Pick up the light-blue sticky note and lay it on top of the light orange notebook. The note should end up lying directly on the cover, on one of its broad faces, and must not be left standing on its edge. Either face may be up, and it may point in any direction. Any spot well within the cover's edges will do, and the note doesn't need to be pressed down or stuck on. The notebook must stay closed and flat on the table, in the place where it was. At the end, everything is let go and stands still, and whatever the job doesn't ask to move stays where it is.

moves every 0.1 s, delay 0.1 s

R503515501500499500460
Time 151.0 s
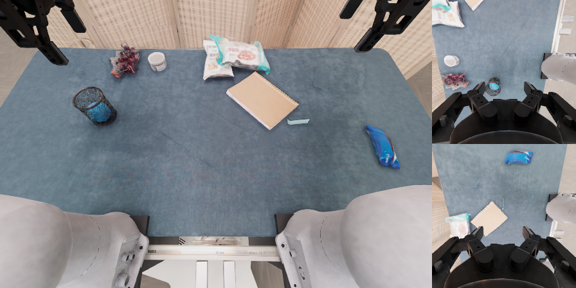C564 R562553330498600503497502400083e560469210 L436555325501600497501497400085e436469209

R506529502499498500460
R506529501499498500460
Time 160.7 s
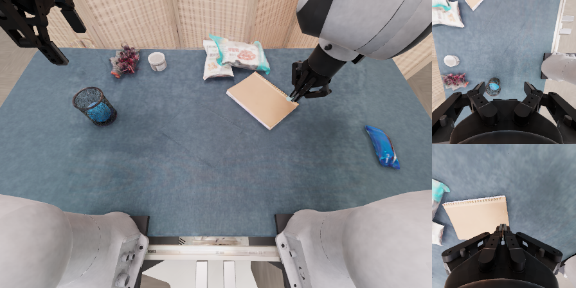C564 R559607341479598500558512420002e562463261 L436555325501600497501497400085e436469209

R481509518506480513498
R482510518507480513498
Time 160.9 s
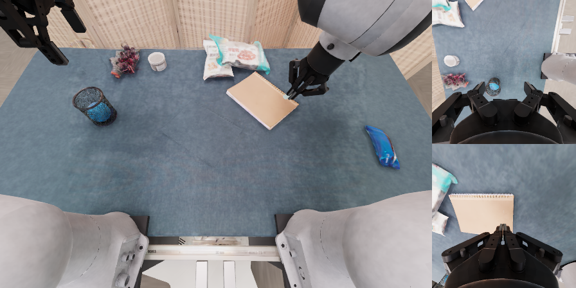C564 R556607344471596501567521429002e562463264 L436555325501600497501497400085e436469209

R482511518507480513498
R483512518508481513498
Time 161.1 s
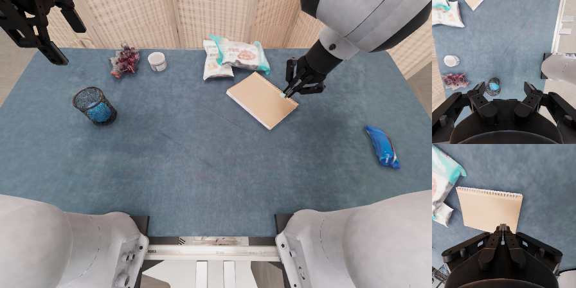C564 R554608345466594501572526435002e562464266 L436555325501600497501497400085e436469209

R483513518509481513498
R485514518510482513498
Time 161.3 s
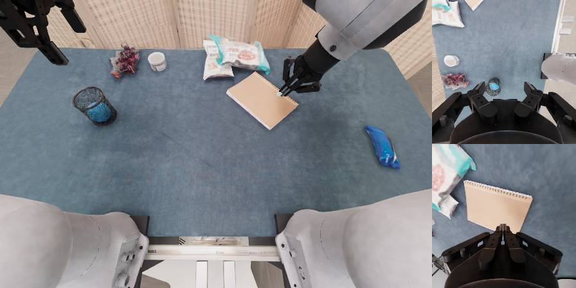C564 R552608348460592502576534445002e561465269 L436555325501600497501497400085e436469209

R486515517510482513498
R487517517511482513498
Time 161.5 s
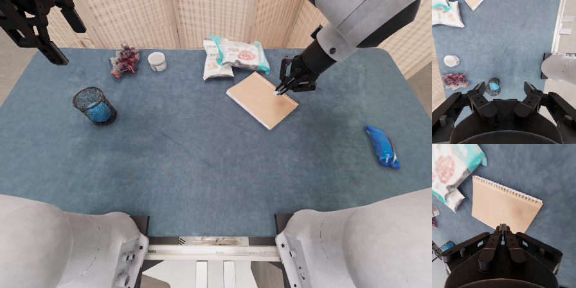C564 R550609349454589502579542455002e561466273 L436555325501600497501497400085e436469209

R487518517511483513498
R487520516512483513498
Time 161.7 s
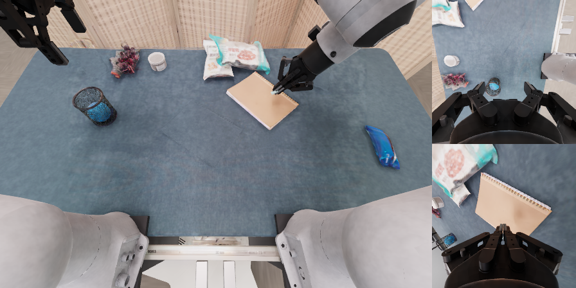C564 R548610351448585503580550465002e562467276 L436555325501600497501497400085e436469209

R487522516513484513498
R487523514513485512498
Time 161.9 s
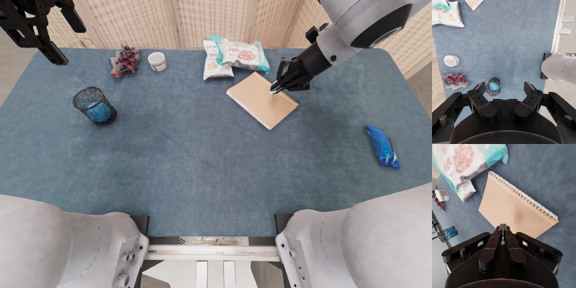C564 R547612353442582503579557476002e562469280 L436555325501600497501497400085e436469209

R489522512511487511498
R490521510509490509498
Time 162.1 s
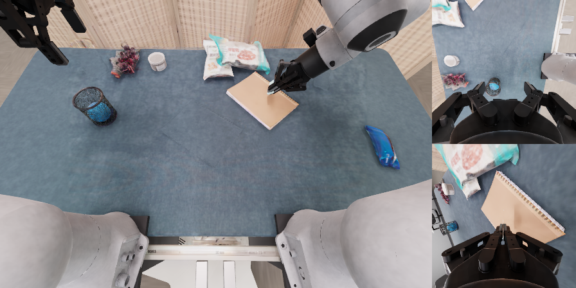C564 R545615354437577504577563489002e563471285 L436555325501600497501497400085e436469209

R492516509506494506498
R494515507504497504498
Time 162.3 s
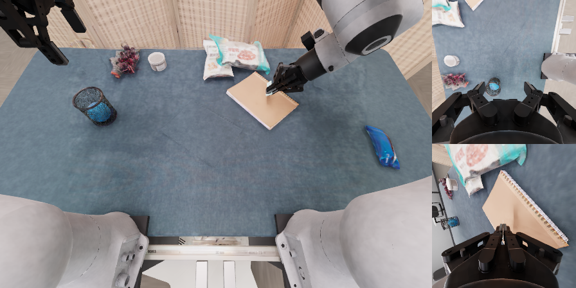C564 R545616355435576504575565493002e564473287 L436555325501600497501497400085e436469209

R494515506
R494515504
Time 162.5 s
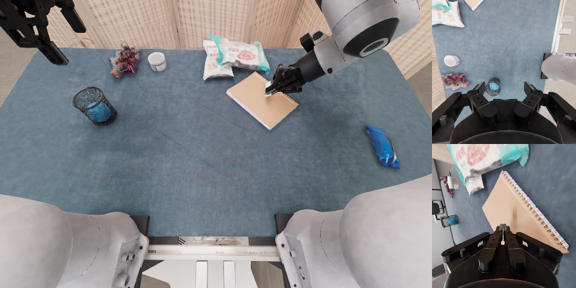C564 R545617355434575504575566495002e564474289 L436555325501600497501497400085e436469209

R495516503
R495514503
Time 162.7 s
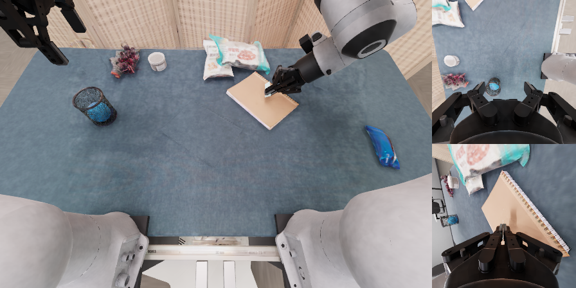C564 R545619356434575504575566496002e564474290 L436555325501600497501497400085e436469209

R496512503
R496509504
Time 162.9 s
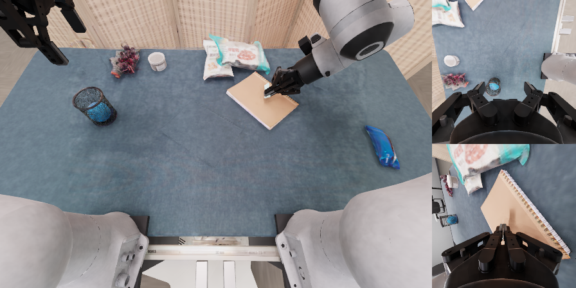C564 R545619355434575503575566496002e564475290 L436555325501600497501497400085e436469209

R496508504
R496507503
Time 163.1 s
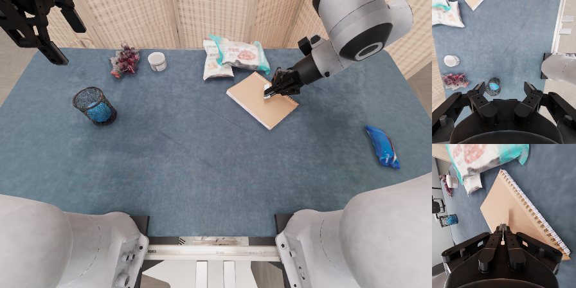C564 R545620356434575503575566496002e564475291 L436555325501600497501497400085e436469209

R496507503
R497507502
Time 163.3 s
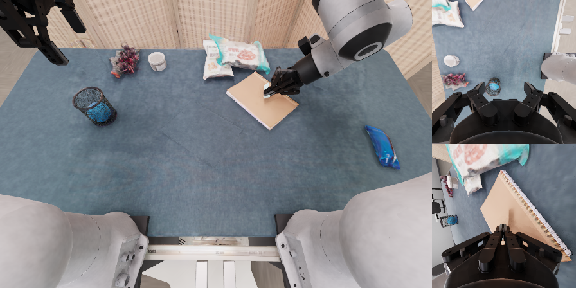C564 R544620356433574504574567496002e564475291 L436555325501600497501497400085e436469209

R499506501
R500504501
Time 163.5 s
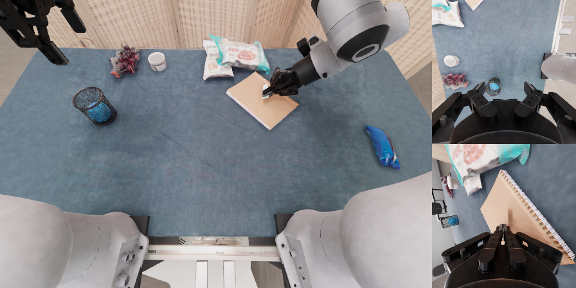C564 R543621356433574504574568495002e565476292 L436555325501600497501497400085e436469209

R501502501
hold
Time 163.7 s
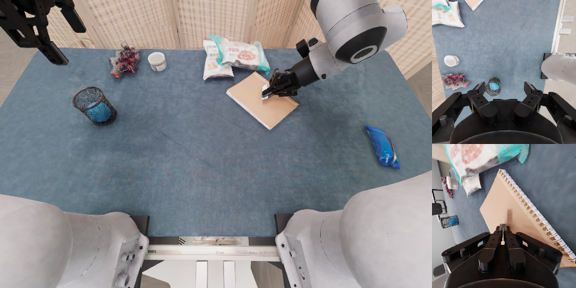C564 R543622356432574504573568495002e565476292 L436555325501600497501497400085e436469209

hold
hold
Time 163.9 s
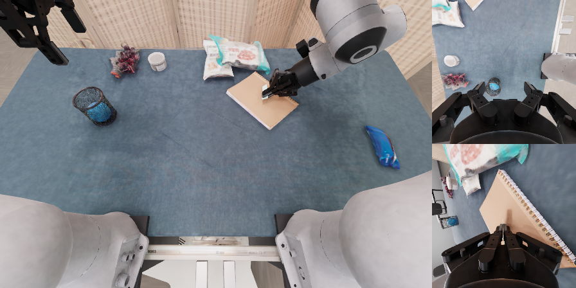C564 R544622356433574504574567495002e565476293 L436555325501600497501497400085e436469209

hold
hold
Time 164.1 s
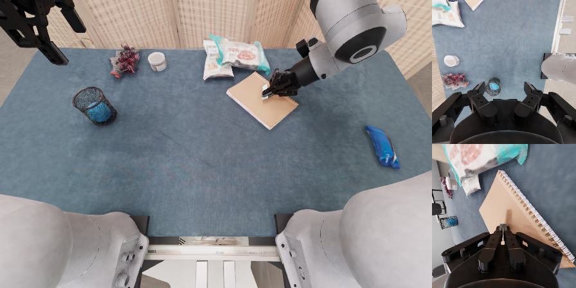C564 R544622357433574504574567495002e565476293 L436555325501600497501497400085e436469209

hold
R500499499500501500514
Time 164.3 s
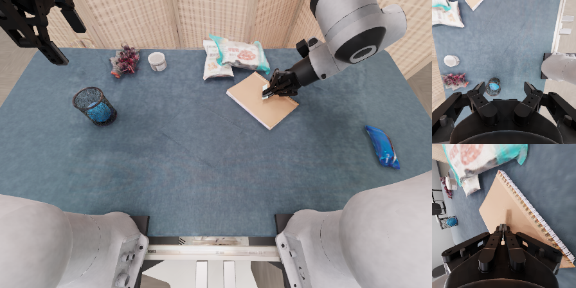C564 R544622357433574504574567495003e565476293 L436555325501600497501497400085e436469209

R500499499500500500505
hold
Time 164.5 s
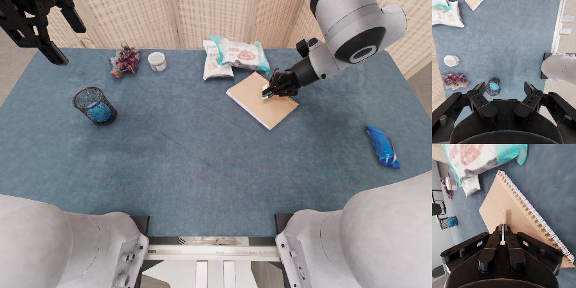C564 R544622357433574505574567495010e565476293 L436555325501600497501497400085e436469209

R500500498499500500495
R500500498
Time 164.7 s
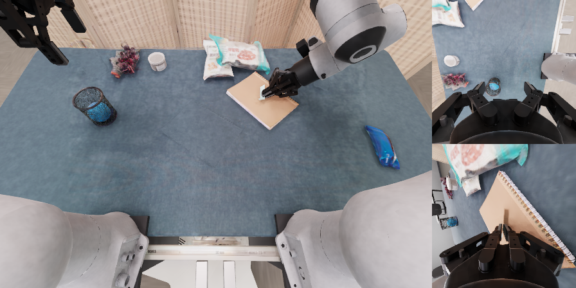C564 R544622357433574505574567495007e565476292 L436555325501600497501497400085e436469209

R500500498
R500500498
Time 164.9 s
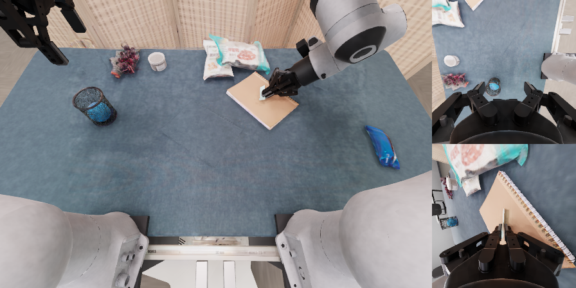C564 R544622357433574505574567495007e565476292 L436555325501600497501497400085e436469209

R500500498
R500500498
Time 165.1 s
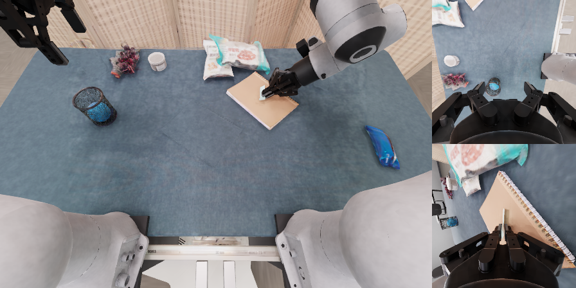C564 R544622357433574505574567494007e565476292 L436555325501600497501497400085e436469209

R500500498
R500500498
R505497498
R510495498
R518485497500500500509
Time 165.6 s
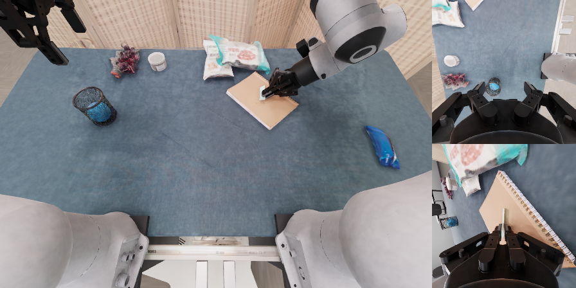C564 R545622356433574504574567494009e565476292 L436555325501600497501497400085e436469209

R524475497500500500509
R524454498500500501530
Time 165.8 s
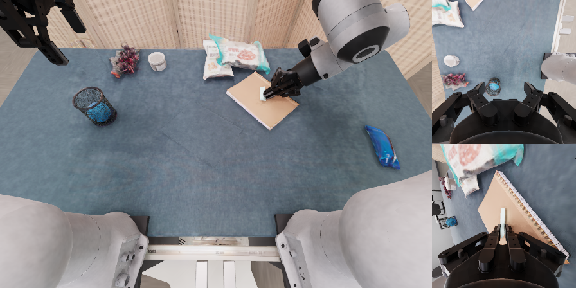C564 R547621356434575504575566494016e566475291 L436555325501600497501497400085e436469209

R522437497500500501524
R513446496500500502521
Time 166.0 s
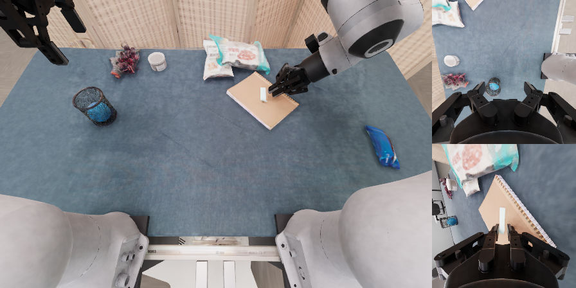C564 R552612357434575504575566494033e567472286 L436555325501600497501497400085e436469209

R505461494501500501512
R499479492
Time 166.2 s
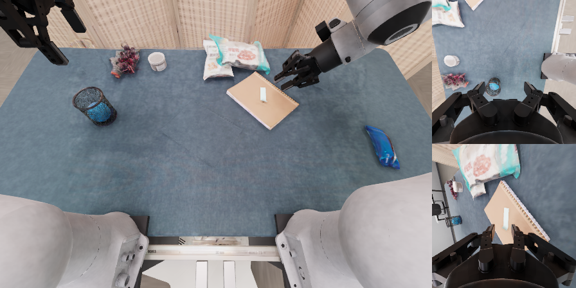C564 R553607358434575505575566495041e567470282 L436555325501600497501497400085e436469209

R497492490
R497497491
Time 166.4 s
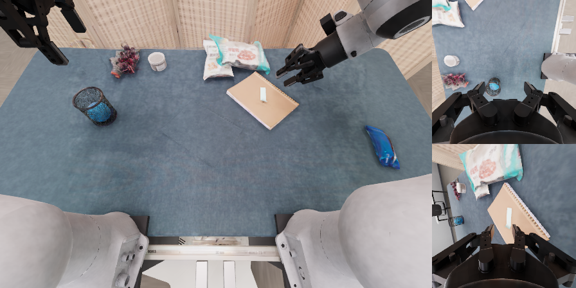C564 R553605357434575506575566495041e567469280 L436555325501600497501497400085e436469209

R498498494
R498496496
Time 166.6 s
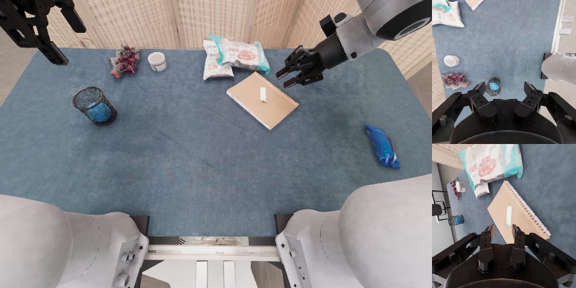C564 R553606356434575505575566495041e567469280 L436555325501600497501497400085e436469209

R499496499
R500496500
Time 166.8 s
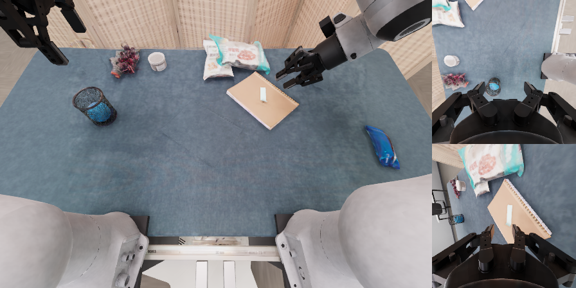C564 R553606356434575504574567495041e567469280 L436555325501600497501497400085e436469209

R500497500
hold
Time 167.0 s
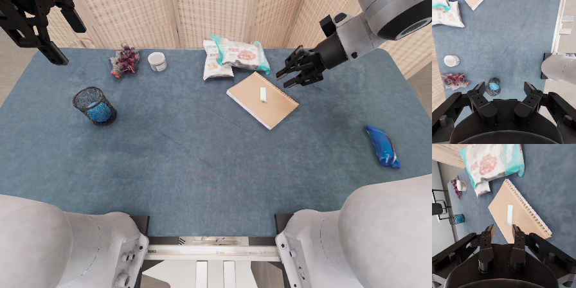C564 R553605356433574504574567495041e567469279 L436555325501600497501497400085e436469209

hold
hold
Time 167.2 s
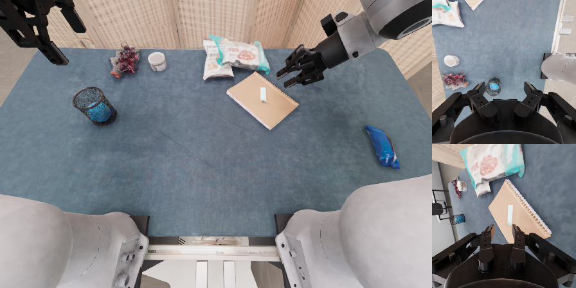C564 R553605356433574505574567495041e567469279 L436555325501600497501497400085e436469209

hold
hold
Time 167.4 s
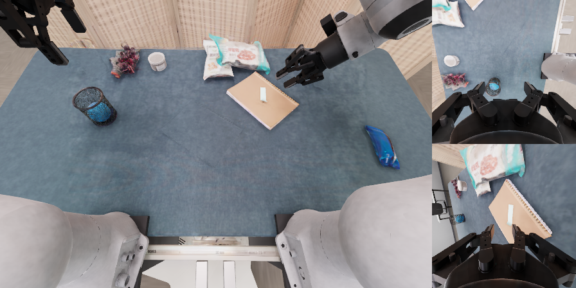C564 R552605355433574504574567495041e567469279 L436555325501600497501497400085e436469209

hold
hold
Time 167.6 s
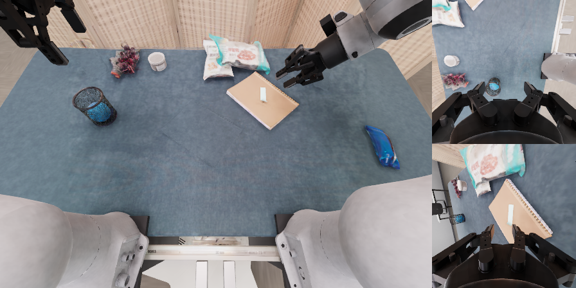C564 R552605355433574504574567495041e567469279 L436555325501600497501497400085e436469209

hold
hold
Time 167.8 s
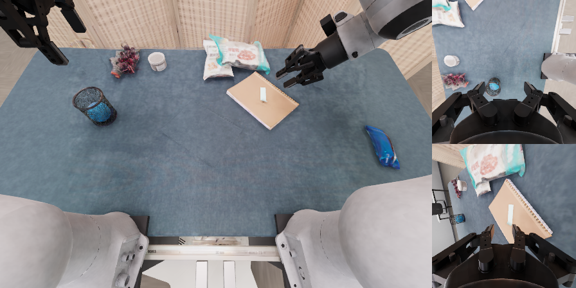C564 R553605355433574504574567495041e567469279 L436555325501600497501497400085e436469209

hold
hold
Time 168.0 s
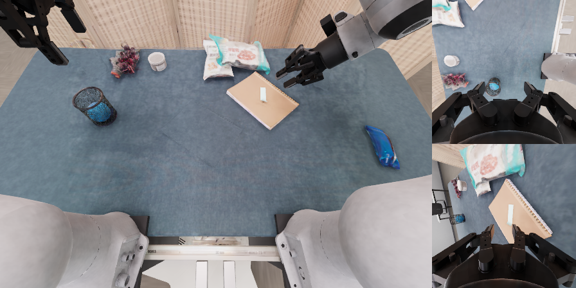C564 R553605355433574504574567495041e567469279 L436555325501600497501497400085e436469209

hold
hold
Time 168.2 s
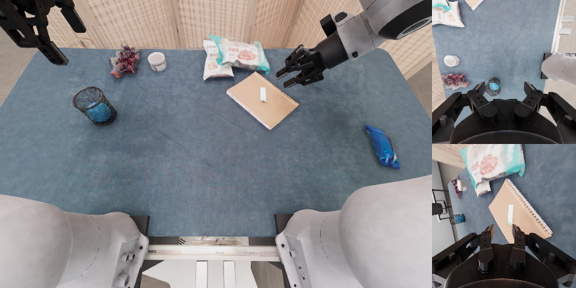C564 R553605355433574504574567495041e567469279 L436555325501600497501497400085e436469209

hold
hold
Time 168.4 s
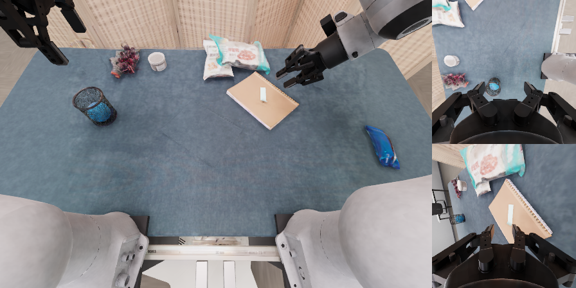C564 R553605355433574504574567495041e567469279 L436555325501600497501497400085e436469209

hold
hold
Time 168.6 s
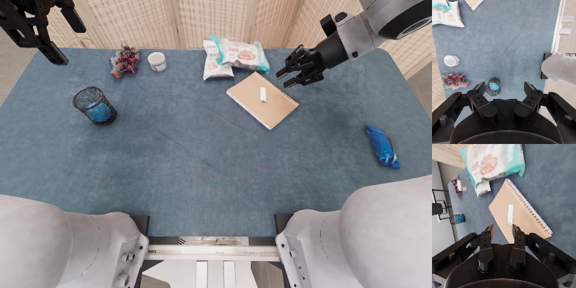C564 R553605355433574504574567495041e567469279 L436555325501600497501497400085e436469209

done
